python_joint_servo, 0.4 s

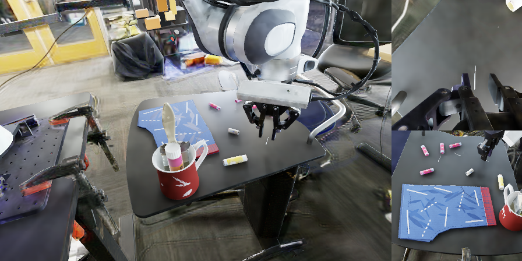R joints -26 58 22 -95 -38 146 -28, 646 -51 29, 0 -3 -100, -73 68 -2, 28. Camera 355 -441 414, 18 77 -61, 95 -30 -9
arm.servo_j([-0.448, 1.013, 0.388, -1.657, -0.657, 2.554, -0.496])
arm.gripper.move(0.028)

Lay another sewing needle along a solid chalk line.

arm.servo_j([-0.468, 1.045, 0.412, -1.620, -0.629, 2.536, -0.550])
